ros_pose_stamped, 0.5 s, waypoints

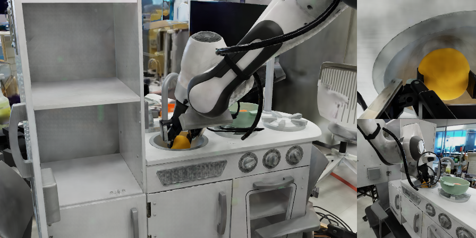R 796 -14 -17, 40 -8 -91, 23 97 1, 53. Camera -6 618 376, 75 -59 -30, -62 -79 0
pose: {position: {x: 0.7962, y: -0.0138, z: -0.0170}, orientation: {x: 0.113, y: 0.972, z: -0.017, w: 0.206}}
gripper: {position: 0.0533}

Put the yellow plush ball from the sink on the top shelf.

pose: {position: {x: 0.6740, y: 0.0907, z: 0.1350}, orientation: {x: 0.091, y: 0.933, z: -0.028, w: 0.348}}
gripper: {position: 0.0138}
